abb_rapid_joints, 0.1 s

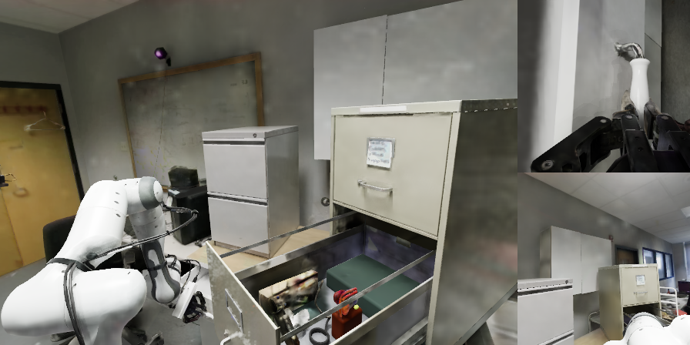R joints 44 53 -10 -119 -99 144 50, 476 182 -88, 57 -41 -71, -79 -6 -61, 13. Camera -155 -573 764, 80 55 -23, 56 -83 -5
MoveAbsJ [43.8,53.1,-9.7,-119.2,-98.6,143.9,49.7], vmax, fine, tool0;
g_MoveTo 13.1;

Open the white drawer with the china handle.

MoveAbsJ [42.5,51.7,-9.1,-120.4,-96.2,146.0,45.9], vmax, fine, tool0;
g_MoveTo 0.0;
